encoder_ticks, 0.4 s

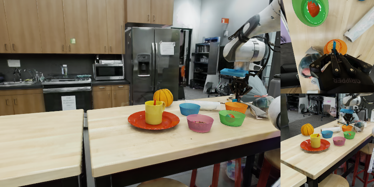R joints -46 -3 2 -127 2 127 56, 380 -365 89, 3 0 -100, 98 -19 3, 8. Camera -53 635 337, 79 -57 -22, -59 -81 -1
1528,2011,2065,600,2067,3490,2686,8

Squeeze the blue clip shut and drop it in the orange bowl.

1524,2083,2060,672,2052,3474,2668,0
